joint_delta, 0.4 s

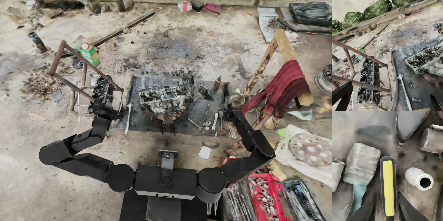R joints -71 56 84 -73 -85 -7 58, 546 -412 16, 34 6 -94, 16 -99 0, 29. L joints 103 -76 -59 140 67 44 -82, 340 310 422, 95 3 -33, -8 -95 -30, 99. Camera -180 -4 1205, 54 4 -84, 9 -100 1

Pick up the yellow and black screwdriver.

R500500500501501502500471
